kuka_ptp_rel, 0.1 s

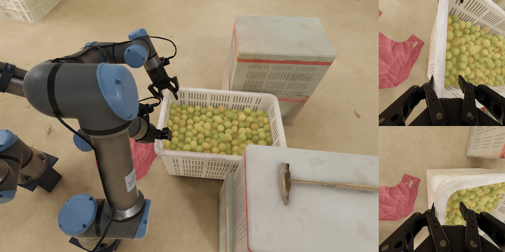R joints -70 -113 -93 -82 68 6, 576 -119 285, -3 -48 -88, 52 -76 39, 57. L joints -145 -102 -121 -21 102 -77, 380 -227 290, 46 -14 -88, 52 -76 39, 57. Camera 42 -585 1073, 48 32 -82, 56 -83 0

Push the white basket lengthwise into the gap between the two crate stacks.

R: PTP_REL {A1 0.31, A2 -0.06, A3 -0.11, A4 0.09, A5 0.46, A6 0.14}
R: GRIP(56.4)
L: PTP_REL {A1 0.04, A2 -0.08, A3 -0.05, A4 -0.41, A5 0.11, A6 0.08}
L: GRIP(56.2)
